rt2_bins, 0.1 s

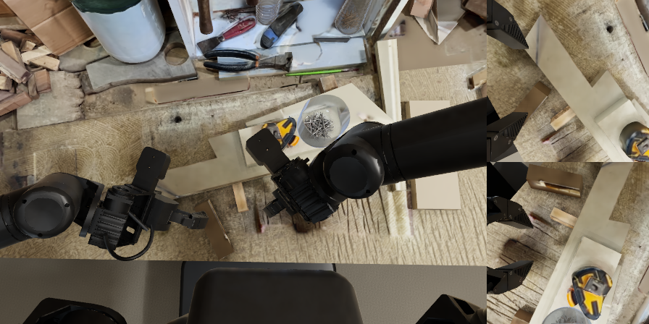R 264 -57 95, 6 8 -99, 64 -77 -3, 62. L 243 176 78, 15 -18 -97, -39 -91 11, 108. Camera 152 7 854, 25 4 -97, 2 -100 -4

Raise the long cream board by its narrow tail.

0 128 133 127 127 129 122 108 130 131 128 126 126 117 0
